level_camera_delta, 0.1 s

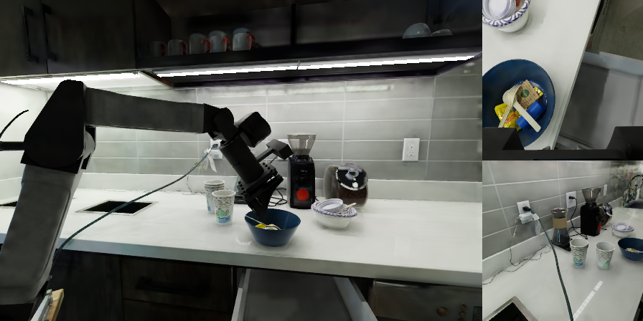R 44 183 475, 56 80 21, 18 14 -97, 32. Camera 315, 0 11 99, 100 1 0

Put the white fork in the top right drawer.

R494501528493502499505
